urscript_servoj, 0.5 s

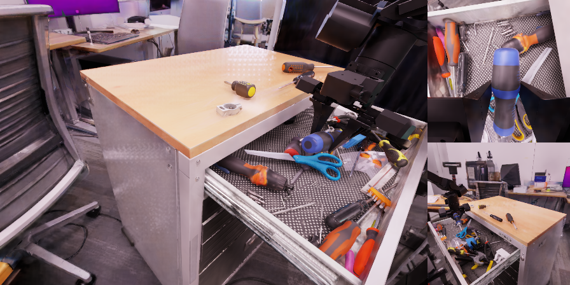R joints 28 96 66 -46 -15 -54, 283 203 -17, 9 34 -94, 99 -12 5, 33. Camera 170 590 200, 60 -57 -57, -66 -75 6
servoj([0.4946, 1.6714, 1.1474, -0.7987, -0.2644, -0.9352])
rq_move(159)

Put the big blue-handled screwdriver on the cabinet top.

servoj([0.0967, 1.5923, 1.2899, -0.9219, -0.2998, -1.0803])
rq_move(255)
